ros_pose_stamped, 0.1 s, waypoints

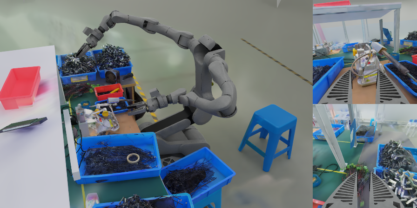R 778 -483 261, 76 13 -64, 17 -99 0, 34. L 567 128 118, 96 -17 -22, -20 -97 -12, 72. Camera 886 1480 1111, -28 -77 -56, -94 34 0
right_pose: {position: {x: 0.7778, y: -0.4828, z: 0.2607}, orientation: {x: -0.901, y: -0.077, z: -0.425, w: 0.035}}
right_gripper: {position: 0.0338}
left_pose: {position: {x: 0.5669, y: 0.1283, z: 0.1184}, orientation: {x: 0.771, y: -0.117, z: 0.625, w: 0.018}}
left_gripper: {position: 0.0717}

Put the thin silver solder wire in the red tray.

right_pose: {position: {x: 0.7779, y: -0.4825, z: 0.2600}, orientation: {x: -0.903, y: -0.073, z: -0.422, w: 0.035}}
right_gripper: {position: 0.0335}
left_pose: {position: {x: 0.5568, y: 0.1339, z: 0.0762}, orientation: {x: 0.761, y: -0.077, z: 0.645, w: 0.010}}
left_gripper: {position: 0.0733}
